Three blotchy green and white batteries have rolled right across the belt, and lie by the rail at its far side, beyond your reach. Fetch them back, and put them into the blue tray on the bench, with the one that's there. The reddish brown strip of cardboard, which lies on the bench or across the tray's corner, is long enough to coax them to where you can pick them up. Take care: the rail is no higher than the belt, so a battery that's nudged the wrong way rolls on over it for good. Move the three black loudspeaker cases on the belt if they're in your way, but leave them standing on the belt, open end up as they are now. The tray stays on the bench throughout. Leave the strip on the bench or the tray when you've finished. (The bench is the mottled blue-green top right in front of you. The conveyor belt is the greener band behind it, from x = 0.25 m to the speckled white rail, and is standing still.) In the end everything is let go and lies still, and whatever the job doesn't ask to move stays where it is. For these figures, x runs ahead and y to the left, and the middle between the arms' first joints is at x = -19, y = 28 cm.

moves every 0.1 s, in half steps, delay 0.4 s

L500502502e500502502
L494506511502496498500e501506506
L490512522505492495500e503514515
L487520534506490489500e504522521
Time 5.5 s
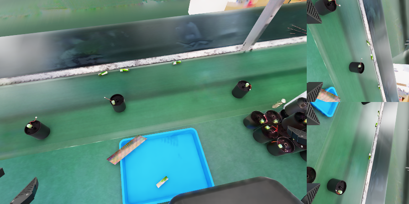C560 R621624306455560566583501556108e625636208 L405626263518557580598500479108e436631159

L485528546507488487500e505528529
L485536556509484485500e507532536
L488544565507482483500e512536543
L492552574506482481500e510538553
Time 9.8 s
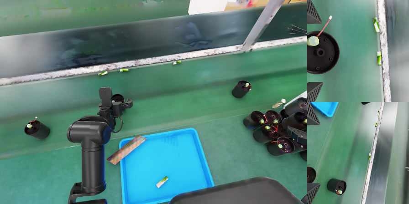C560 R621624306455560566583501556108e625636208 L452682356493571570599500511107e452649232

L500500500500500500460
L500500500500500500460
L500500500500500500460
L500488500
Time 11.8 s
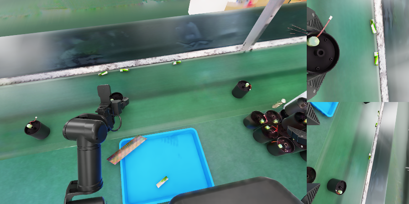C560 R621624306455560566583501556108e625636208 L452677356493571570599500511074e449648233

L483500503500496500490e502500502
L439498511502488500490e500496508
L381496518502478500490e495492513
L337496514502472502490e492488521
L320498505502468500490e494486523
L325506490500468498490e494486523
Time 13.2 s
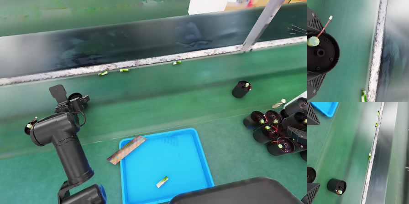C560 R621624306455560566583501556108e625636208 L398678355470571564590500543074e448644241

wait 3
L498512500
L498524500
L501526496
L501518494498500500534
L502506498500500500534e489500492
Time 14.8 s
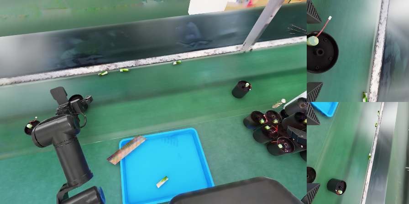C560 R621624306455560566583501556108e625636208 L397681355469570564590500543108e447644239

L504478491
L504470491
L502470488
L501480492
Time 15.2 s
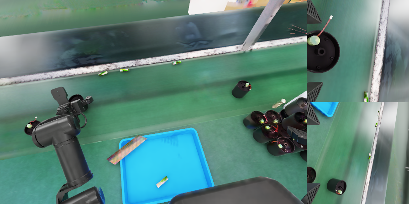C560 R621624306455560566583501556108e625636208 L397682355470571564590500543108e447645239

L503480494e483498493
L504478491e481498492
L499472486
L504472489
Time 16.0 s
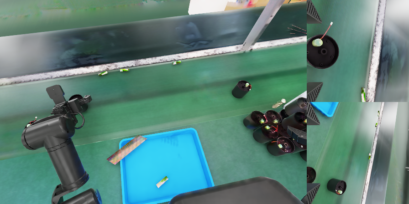C560 R621624306455560566583501556108e625636208 L399672351470571564591501543108e444644237

L494500499
hold
hold
hold
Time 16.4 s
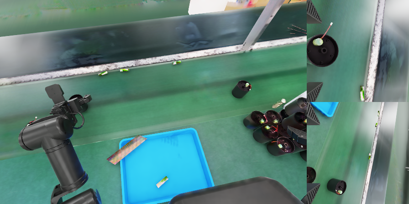C560 R621624306455560566583501556108e625636208 L400670350470571564591500542108e444644237

hold
hold
hold
L500502500e500500498
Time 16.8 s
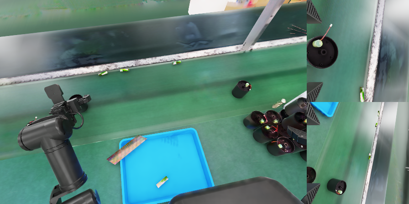C560 R621624306455560566583501556108e625636208 L399670350470571564590500543108e443644237

L502506498505502497500e500506488
L505512497509506496500e497512471
L504518491513510494500e495518452
L509518483517516495500e494522436
L513518474521520496500e494524422
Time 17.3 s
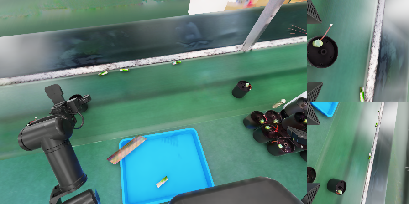C560 R621624306455560566583501556108e625636208 L399671350470571564590500543108e443644237

L519516465521524498500e493520409
L529512453520528500500e492516401
L544504441522534500500e492510393
L558500428522540502500e492502389
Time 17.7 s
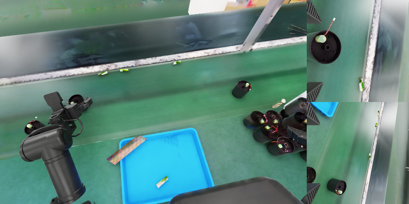C560 R621624306455560566583501556108e625636208 L403673349480563575594491532108e442648226

L571498414519546506500e491492386
L584494402517550507500e490484390
L592494389513552507500e489476394
L598494378511554508500e490468400
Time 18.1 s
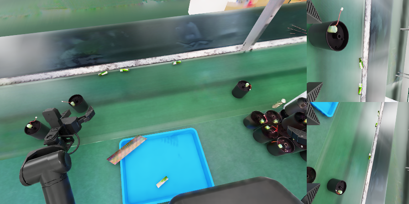C560 R621624306455560566583501556108e625636208 L411673340500549587599487507108e441650207

L599494372509554508500e491464409
L596496369507554507500e491460419
L586496376503550507500e491460431
L572498385501544506500e490462443
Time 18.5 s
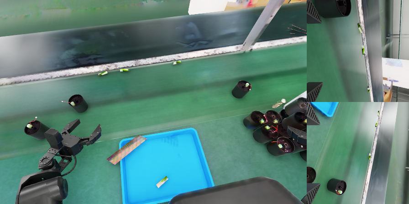C560 R621624306455560566583501556108e625636208 L430671320532538587595492469108e439647186

L559498403501536504500e492468454
L540500426501526504500e496474467
L523498455500516502500e498484479
L508498481500506502500e500494492
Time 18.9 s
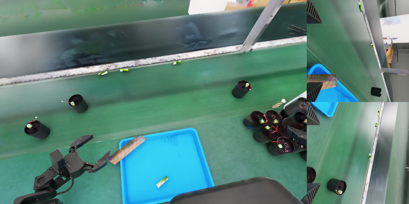C560 R621624306455560566583501556108e625636208 L450669295561537571576498435108e437640171

L501498496
hold
hold
hold
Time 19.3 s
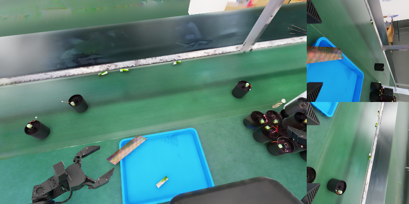C560 R621624306455560566583501556108e625636208 L457669282571538560565499424108e436635165

L498510500500500500460
L498522498500500500460
L501532496500500500460
L503520496500500500469
L500520498500500498486
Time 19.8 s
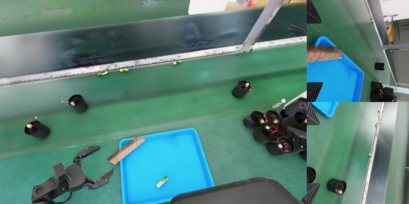C560 R621624306455560566583501556108e625636208 L457669282571538560565500424107e436635164

L500524498500500498495
L501532496
L501520496
L500520498
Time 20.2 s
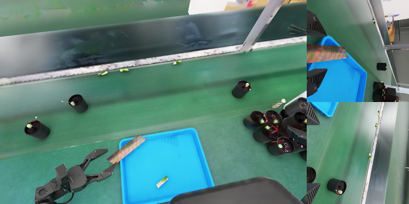C560 R621624306455560566583501556108e625636208 L457674281570538560565500424065e437636165

L502522500
L502524500
L502520502
L502512502500500500460
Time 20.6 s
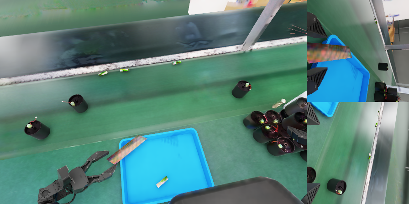C560 R621624306455560566583501556108e625636208 L457678280571538560565500424062e438637165

L502504500500500500460
L502500500500500500460
L502500500500500500460
L502500500500500500460
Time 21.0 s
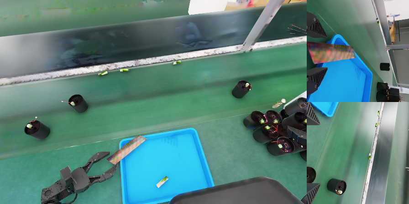C560 R621624306455560566583501556108e625636208 L457682281571538560565500424059e438638167

L500502500500500500460
L500488500
L502476500
L500468500
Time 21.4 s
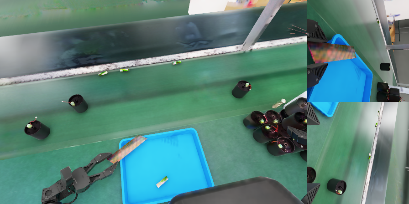C560 R621624306455560566583501556108e625636208 L457683281570538560565500424044e438638167

L498470500
L496470499
L498470502
L498482502
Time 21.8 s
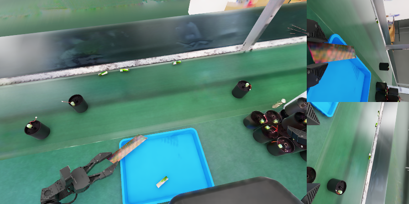C560 R621624306455560566583501556108e625636208 L457680281571537560565500424044e438638166

L498494500
hold
hold
hold
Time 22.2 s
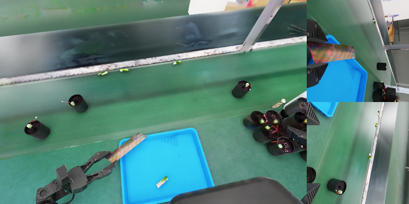C560 R621624306455560566583501556108e625636208 L457674281571537560565500424044e437636164

L497500507e497502504
L495502526501494496490e499510514
L494502554502486490490e503520527
L493506578503480484490e506530542
L491508600503476482490e508536556
L492510621502472480490e509540573
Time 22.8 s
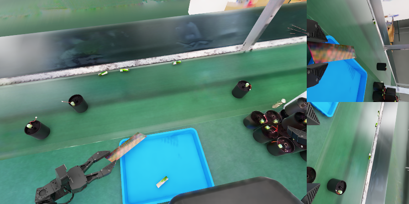C560 R621624306455560566583501556108e625636208 L457674282570537561566500424044e437637165

L497510638502470478490e508542587
L502512651500472476490e507540601
L511514661496472477490e509534616
L517512668492474478490e509526624
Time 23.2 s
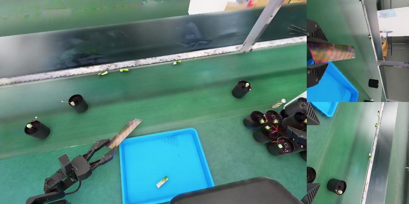C560 R621624306455560566583501556108e625636208 L454676299563529572577494436044e438642174

L529510668489478482490e510514632
L536508667486478487490e509502638
L545504663485480493490e509488638
L547500653484484499490e509474638
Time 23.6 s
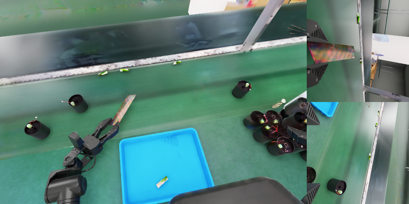C560 R621624306455560566583501556108e625636208 L453679329549522584587479455044e440649194

L542494642482486507490e509462636
L534486631481486513490e508450630
L523476616483486517490e508440620
L507470603484486521490e510434608
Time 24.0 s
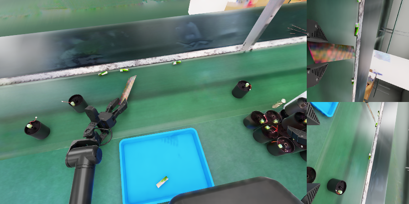C560 R621624306455560566583501556108e625636208 L459682362536528589591468473044e442649220

L494464588485486524490e511430596
L482456574489484526490e509430581
L472454560491484527490e507434569
L471454547492488523490e508440554
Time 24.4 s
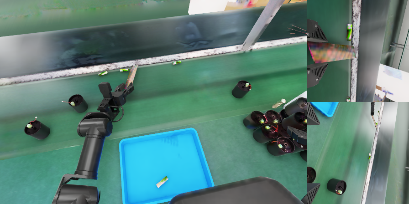C560 R621624306455560566583501556108e625636208 L463681387522543588596474489044e443640244

L469458537494490519490e508450542
L472464527497490514490e505462529
L485480514498494510490e503476517
L497490506e501490506
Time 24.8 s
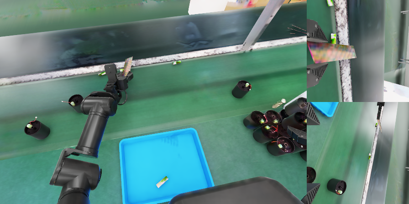C560 R621624306455560566583501556108e625636208 L459673400503553585600491502044e445627260

hold
hold
hold
hold
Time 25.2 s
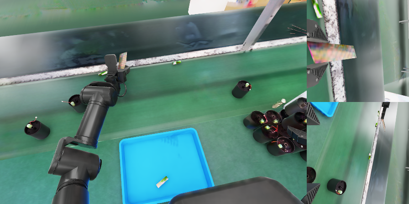C560 R621624306455560566583501556108e625636208 L454668404494554584600500508044e446620265

L502512500
L500524500
L500530500
L500534498
L500534498
L500534498
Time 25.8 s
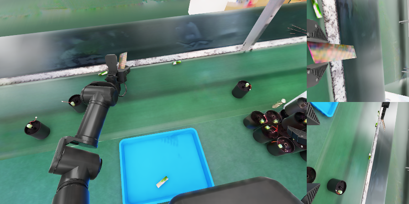C560 R621624306455560566583501556108e625636208 L454669405493554584600500508044e447620266

L500534498
L500532498
L498528500
L498528502
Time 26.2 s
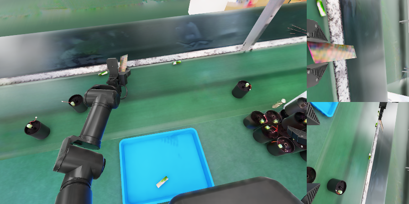C560 R621624306455560566583501556108e625636208 L454674405493554584600500508044e449620266

L500528500
L500530500
L498518487
L499508473
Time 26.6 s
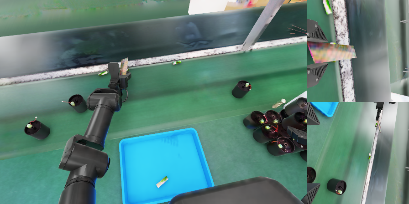C560 R621624306455560566583501556108e625636208 L454681405494554584600500508044e453620267

L500504467e437538458
L507504475e458518476
L506504477
L508504471
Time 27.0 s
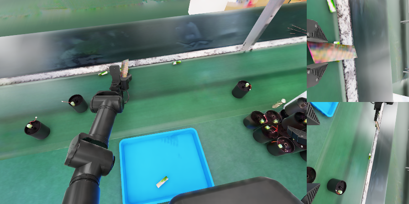C560 R621624306455560566583501556108e625636208 L455684404493554584600500508044e456619269

L506504469
L502504476
L503506474
L502506470
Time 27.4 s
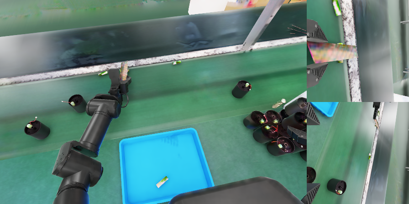C560 R621624306455560566583501556108e625636208 L454684399493554584600501508044e447625262

L502506468
L503506474
L503506474
L502506470
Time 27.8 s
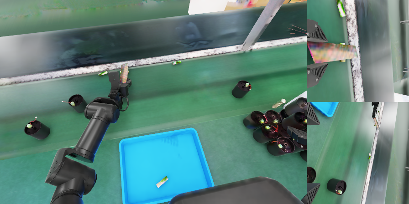C560 R621624306455560566583501556108e625636208 L455684394493554584600501508044e441628257

L502506466
L501506474
L500506476496500499490
L501506472
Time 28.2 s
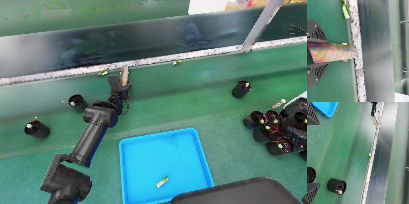C560 R621624306455560566583501556108e625636208 L456684389493554584600501508044e437631252

L502506468
L501508474
L501508474
L502506470
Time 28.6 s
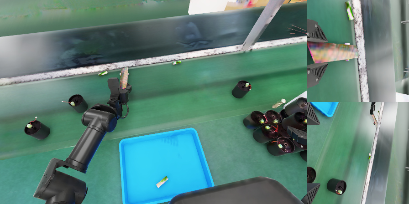C560 R621624306455560566583501556108e625636208 L456684384493555583600500508044e434632248

L500506465
L501506474
L501506474
L502504470496500499490
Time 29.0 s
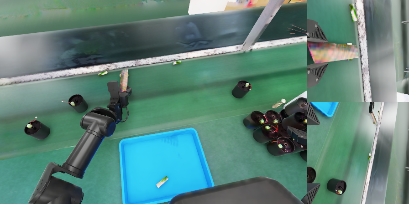C560 R621624306455560566583501556108e625636208 L456684379493555583600500508044e431634244

L500504467
L500504476
L500504476
L501504472
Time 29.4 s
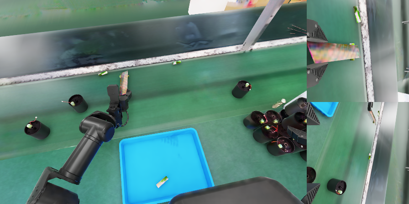C560 R621624306455560566583501556108e625636208 L457684374493555583600500508044e429635240

L502504468
L500504476
L500504476
L501502472498500500490
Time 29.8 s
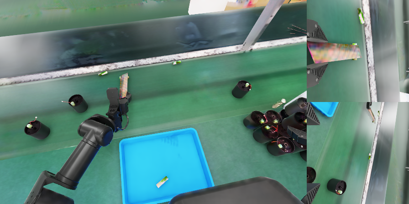C560 R621624306455560566583501556108e625636208 L457684369493556582600500508044e426635236

L502502468
L500502476
L500502478
L500502476498500500490
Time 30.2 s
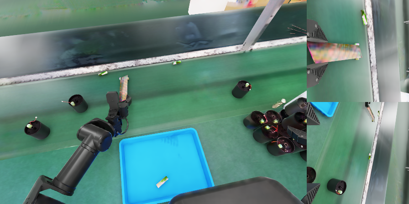C560 R621624306455560566583501556108e625636208 L457685364493556582600500508044e424636232

L500502476
L500502478
L501502482
L501490486
